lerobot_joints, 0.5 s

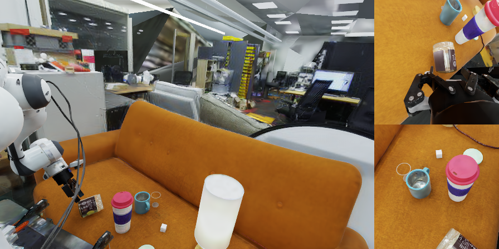R joints 49 81 -4 -75 -29 125 -69, 440 304 81, 8 -62 -78, -67 -62 42, 87. Camera -60 -426 791, 88 34 -34, 38 -92 8
{"j1.pos": 49.2, "j2.pos": 80.6, "j3.pos": -3.7, "j4.pos": -75.2, "j5.pos": -29.2, "j6.pos": 125.0, "j7.pos": -69.4, "grip.pos": 100}

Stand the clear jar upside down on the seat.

{"j1.pos": 53.3, "j2.pos": 85.5, "j3.pos": -6.0, "j4.pos": -69.6, "j5.pos": -30.3, "j6.pos": 120.8, "j7.pos": -66.0, "grip.pos": 100}
